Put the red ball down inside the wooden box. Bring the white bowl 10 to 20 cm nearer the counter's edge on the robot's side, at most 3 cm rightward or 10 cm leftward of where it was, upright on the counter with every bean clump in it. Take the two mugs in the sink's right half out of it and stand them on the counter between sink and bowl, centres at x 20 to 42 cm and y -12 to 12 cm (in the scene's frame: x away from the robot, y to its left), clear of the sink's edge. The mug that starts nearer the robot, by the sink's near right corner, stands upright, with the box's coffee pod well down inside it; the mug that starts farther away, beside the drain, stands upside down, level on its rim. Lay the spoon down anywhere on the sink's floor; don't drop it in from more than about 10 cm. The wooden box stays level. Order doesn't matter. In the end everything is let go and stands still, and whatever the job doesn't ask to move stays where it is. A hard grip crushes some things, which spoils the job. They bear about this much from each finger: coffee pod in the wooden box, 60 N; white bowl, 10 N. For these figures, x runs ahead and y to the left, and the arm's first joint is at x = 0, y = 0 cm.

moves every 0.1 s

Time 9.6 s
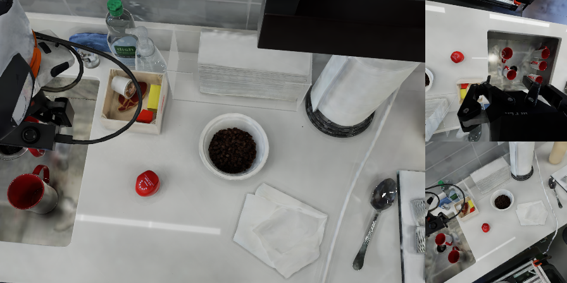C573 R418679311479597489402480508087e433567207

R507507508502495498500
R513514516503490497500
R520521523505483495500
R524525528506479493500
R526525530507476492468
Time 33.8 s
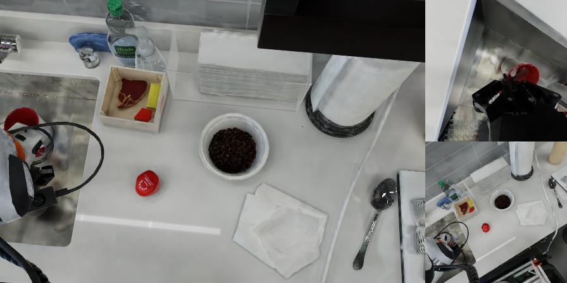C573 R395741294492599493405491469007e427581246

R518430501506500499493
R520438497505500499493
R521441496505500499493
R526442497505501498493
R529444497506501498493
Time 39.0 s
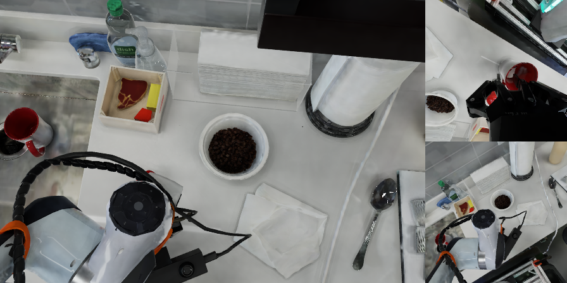C573 R467711261490599492407488465040e428568190

R506497506
R505498505
R503499503
hold
hold
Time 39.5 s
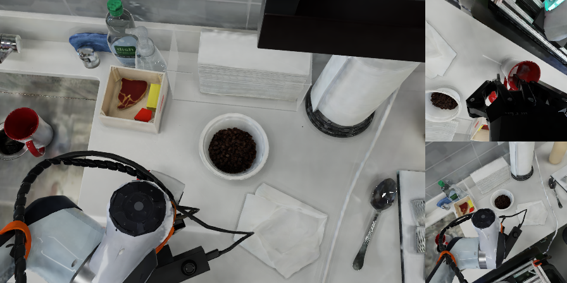C573 R468711262491599494407490465040e429568190

hold
hold
R501489500
R502477501
R501468508501499500500
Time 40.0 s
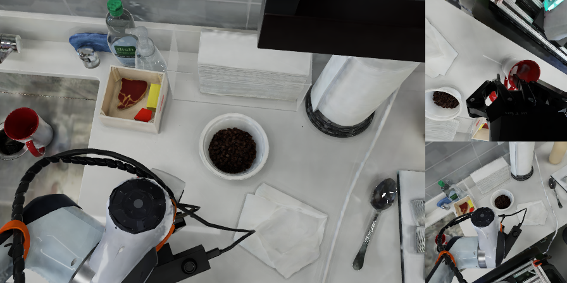C573 R469709263491599494407490465040e428568189

R499463515501497499500
R495472525502495498534
R492483532501493498534
R489495536501492498530
R488504539500491498522
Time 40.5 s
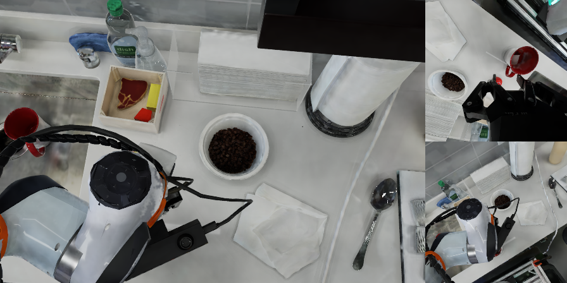C573 R468700274495600498409495458065e428568187

R489511542500491498513
R490516544500492498505
R493515532500494499500
R494519529499495499500
R495520525500496499500
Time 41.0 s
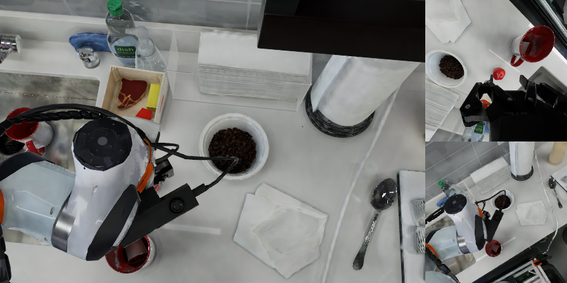C573 R465703285499600500413499451074e432567197

R495520523500496499500
R496516517499497500500
R497516512
R498515509499498500500
R498515507
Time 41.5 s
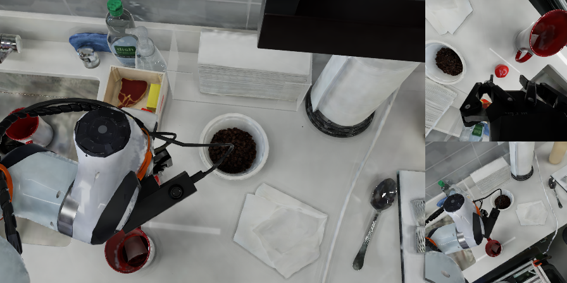C573 R464708291499600500415500448074e435567206

R497515506
R497515505
R497514505
R498514505
R498512505500499500500
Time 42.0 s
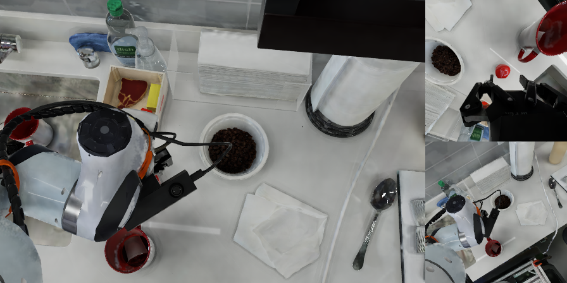C573 R464712292500600500415500447074e436567211

R498509504
R497506503
R497504502
R497503502
R498502501
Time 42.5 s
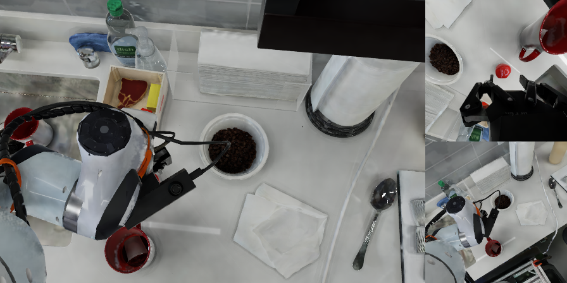C573 R463714293500600501416500446074e437568213

R499502500
hold
hold
hold
hold
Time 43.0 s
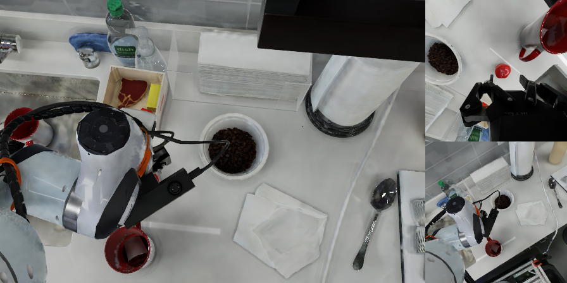C573 R463714293500600500416500446074e437568214

hold
hold
hold
hold
R501511501
R503519501
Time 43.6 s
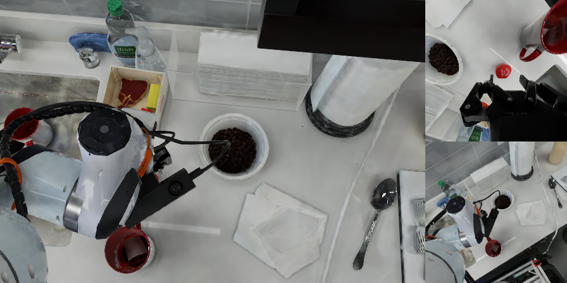C573 R463714293500600501416500446074e437568214

R503524501
R503526499
R502524499
R502520500
R502516501
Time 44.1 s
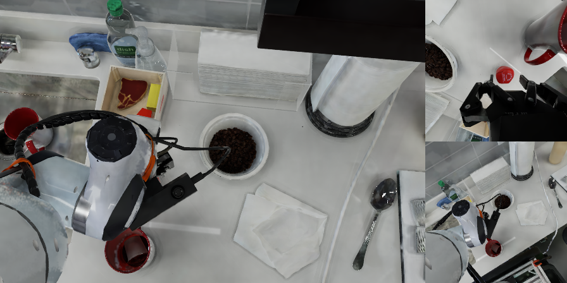C573 R464722293500600501415500447074e440570222

R502513501
R502511501
R502511500
R502511500
R502509500
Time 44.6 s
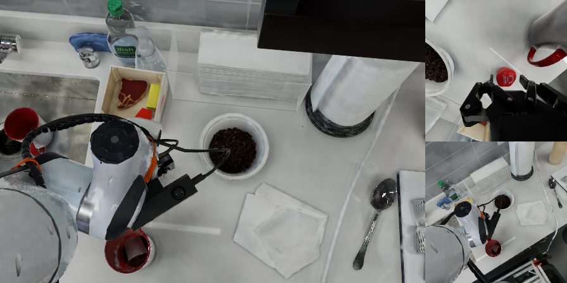C573 R464727293500600501415500447074e442571227

R502506500
R502504500
R502502500
R502501499
R502501499
R502500499
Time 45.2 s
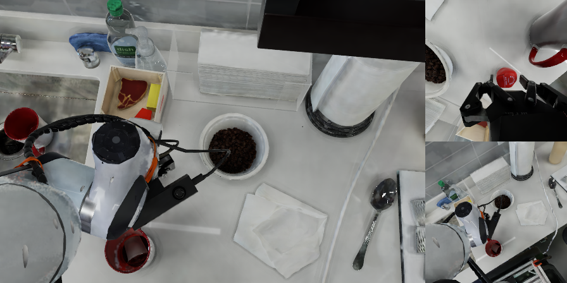C573 R464728294499600500415500447074e443572228

R502500499499499499460
R502500499499499499460
R501500499500499500460
R500500500500500500460
R499500499500500500460
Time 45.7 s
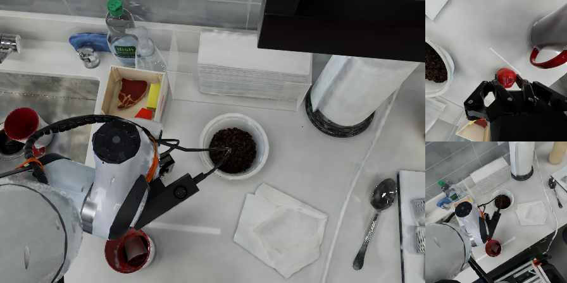C573 R465728294500600500416500446052e443572228

R499501499500500500460
R499501499500500500460
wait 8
R499488499
R499475499
R496466510500498500490
R492460520500496500490
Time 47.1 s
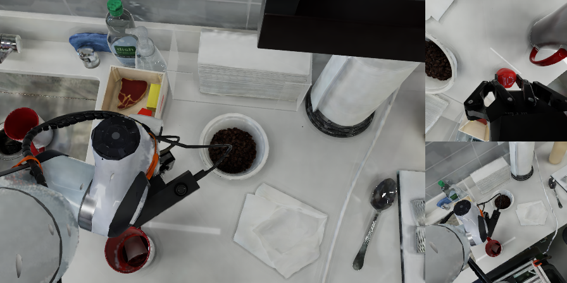C573 R465724295500600501416501446052e442571226

R487460531500493500490
R483465537500491500490
R481470540500489500490
R481475541500489499490
R482478541500489499490
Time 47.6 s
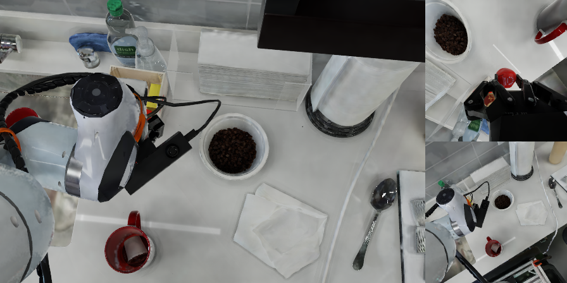C573 R461713310502600504422504437052e439570224

R482481542500489500490
R482484543499489500490
R483486545499488500490
R483489547499488500490
R482492548499487500490
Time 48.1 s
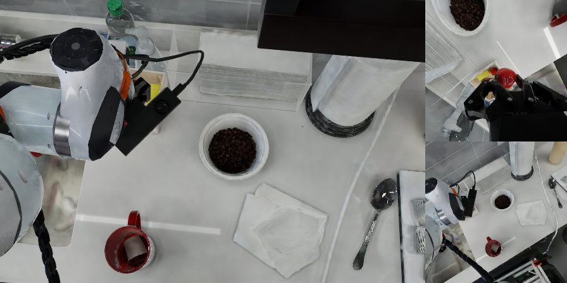C573 R456706326503600507431507428052e439572229

R482499548499486500490
R482504548499485499490
R483517544499484499490
R485526538499485499490
R488524527499488500490
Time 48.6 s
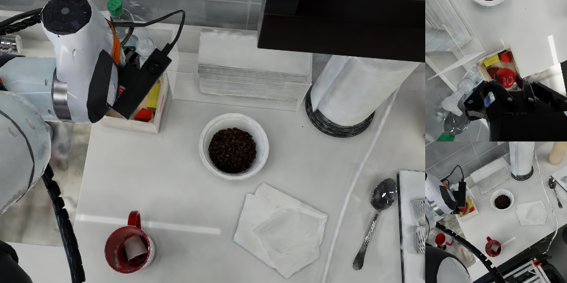C573 R452710341504600508445508417052e441577240

R491526519500491500490
R493524513500494501490
R494522509501495500490
R494519508501496500490
R494513507501496500490
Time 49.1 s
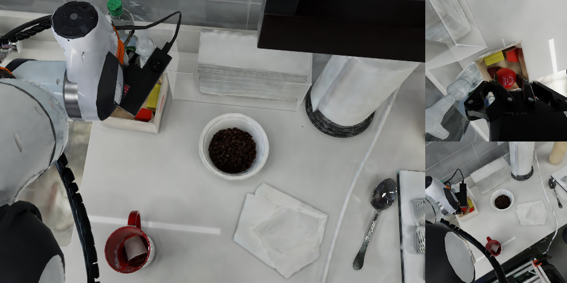C573 R451719344503600508450508414052e442582247

R495510505
R495508505
R495508504
R495509504
R496509503
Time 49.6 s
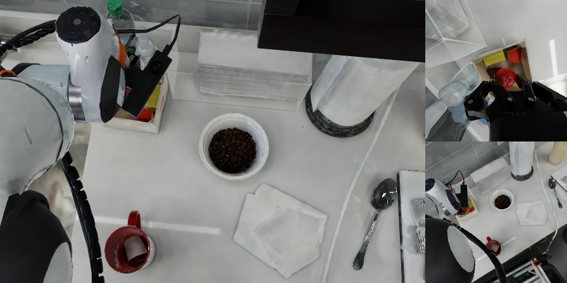C573 R451723345503600508451508413052e443583250

R496508503
R496505503
R496502503
R496500503
R496501503
R496501503
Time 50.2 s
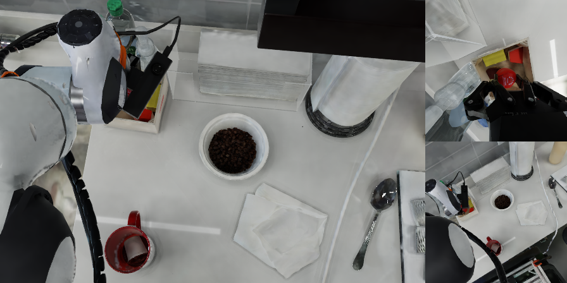C573 R450724345503600508451509413052e443584251

R496501502
R497501501
hold
hold
hold
hold
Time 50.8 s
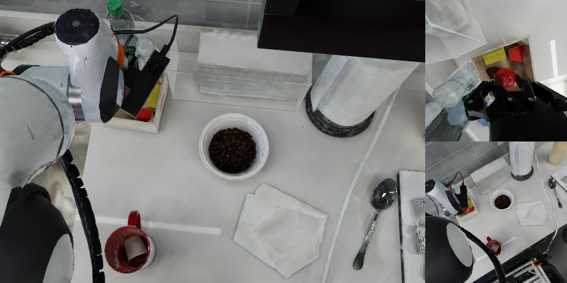C573 R450724345503600509452509413052e443584251

R500500499500501500514
R500500499500501500513
R500500499500501500513
R500500499500501500507
hold
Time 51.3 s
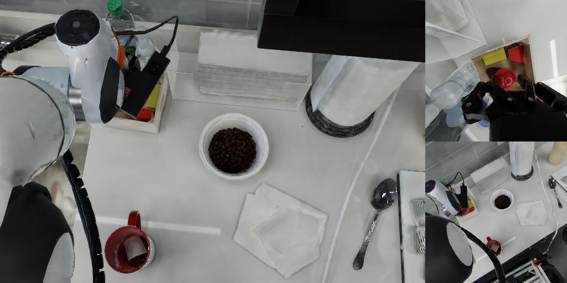C573 R450725345503600509452509413065e443585251

hold
R500498500
R500498500
R500498500
R500498500
hold
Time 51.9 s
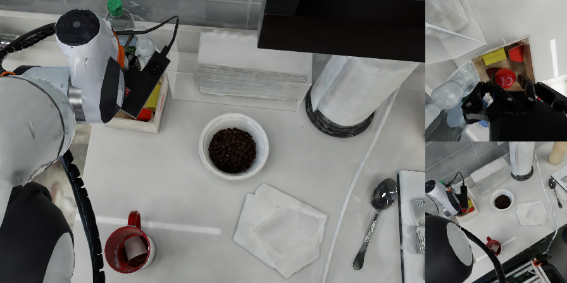C573 R450725345503600509451509413065e443585252

R500486498
R499474497
R500458494
R500445489499501501500
R504447478499506502500
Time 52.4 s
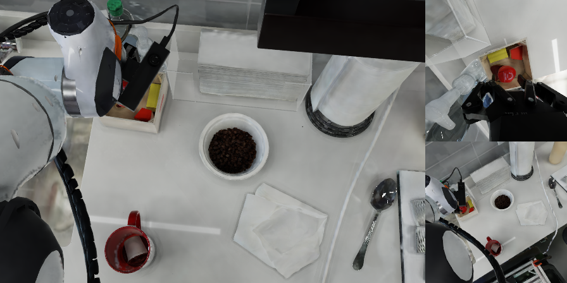C573 R451715347504599510450511414065e442581246

R508454468499510504500
R516471458500515505500
R523484452500519505500
R529494453500522505500
R533497458501524505500
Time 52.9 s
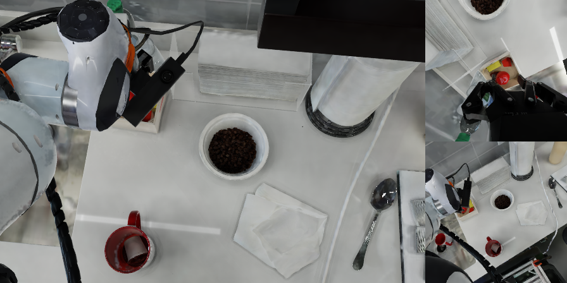C573 R459705337502599510433509426065e441574235

R536498467503525505522
R538498474504525505522
R539497480504524505519
R540497484504524505511
R541497488504523504500
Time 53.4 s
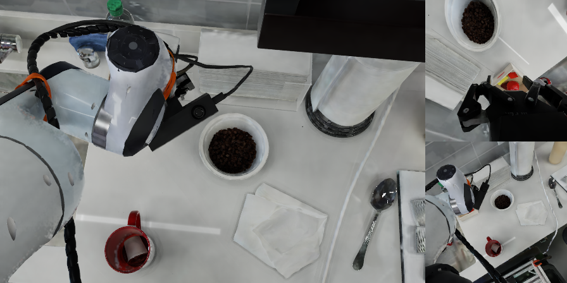C573 R475705330501599514413507451087e444573231

R541498491503523504500
R541499493503523505500
R541500496503523505500
R543501499504523505500
R545503501504523505500
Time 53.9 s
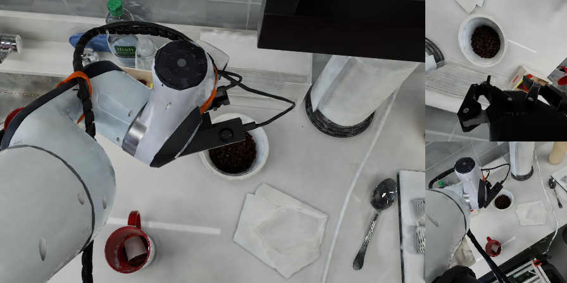C573 R491704327501598518402505479087e447573231

R545506502503523505500
R546508503503524505500
R546510506503524505500
R545513508503524505500
R532512508502517504500
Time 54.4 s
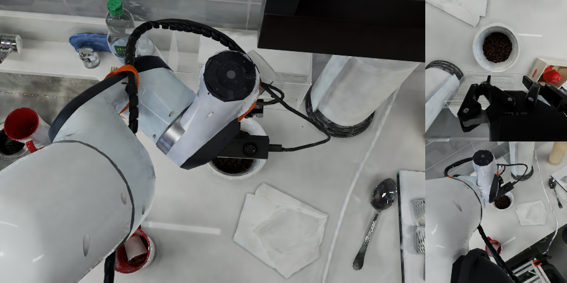C573 R508705327502598521400500508087e452576234

R528515510502516504500
R525516511503516504500
R524516511503516504500
R519514509502511503500
R515514509501509502500
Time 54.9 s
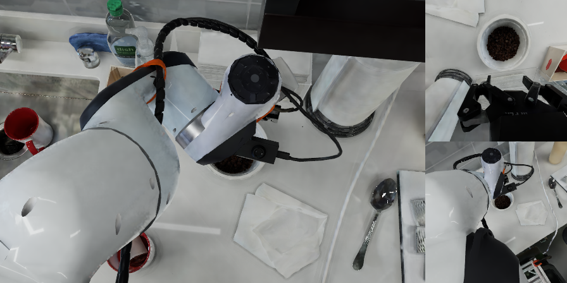C573 R516708330503597523403497526087e455579239

R512514509501508502500
R510514509502508502500
R509514508502507502500
R509514507501506502500
R508513507501506502500
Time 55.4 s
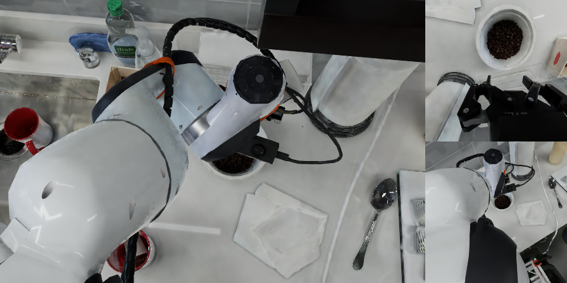C573 R519711332504597523406496534087e457582242

R509512507501506502500
R508512507501505502500
R506510505501504502500
R504508504501502502500
R503506503
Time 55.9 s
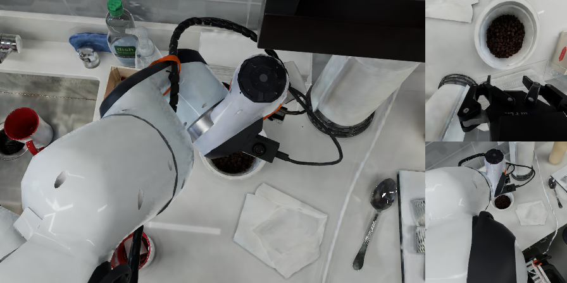C573 R520713334504597524408495538087e458584244

R502505502
R502505502
R502505501
R501505501
R500504501
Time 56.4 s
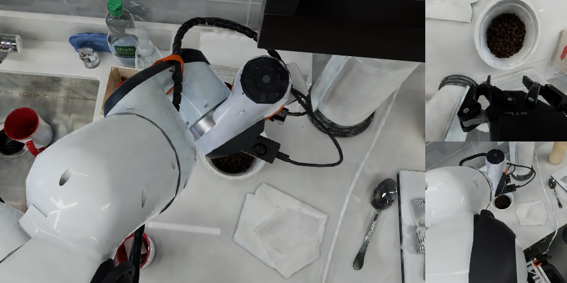C573 R521714334504597524409494540087e459584245

R499502502
R499500502
hold
hold
hold
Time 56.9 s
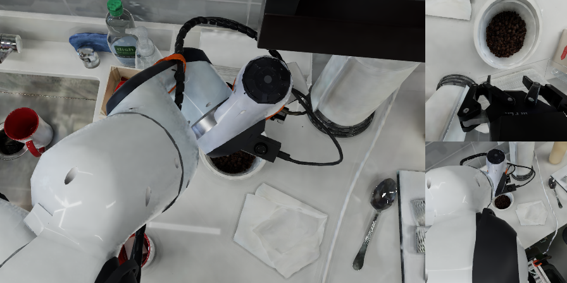C573 R521715334503597524408493539087e460585245

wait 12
R499509499
R499519499
R499528497
R500535496
R499529493
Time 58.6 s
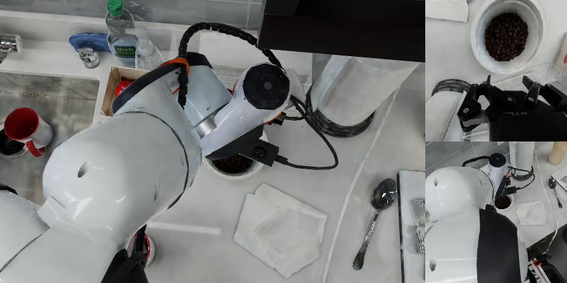C573 R520721333501597524408492539087e461586247

R498521490
R496511487
R494504484500501498500
R491500477497501499500
R487498469495500499500
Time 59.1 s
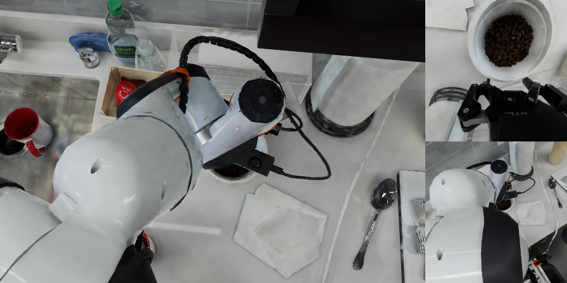C573 R519726329501597522408492539087e462587247

R484497462493500499500
R481496457491500499500
R479496455489500500500
R478495455489501500500
R479495458489501500500
